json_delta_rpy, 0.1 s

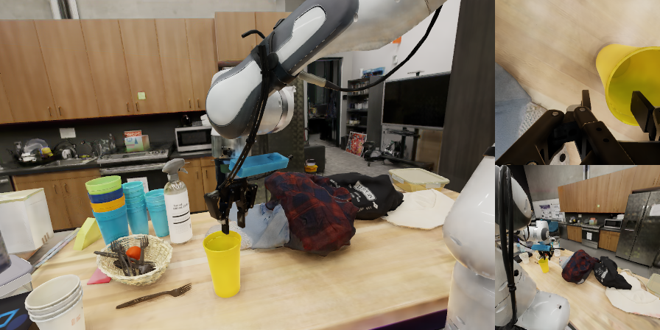R 297 355 143, -5 7 -100, -46 88 9, 45. Camera -210 433 418, 94 -23 -25, -25 -96 -7

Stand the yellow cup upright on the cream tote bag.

{"arm": {"position": {"x": 0.0, "y": 0.4, "z": -5.5}, "grip": 0.50}}
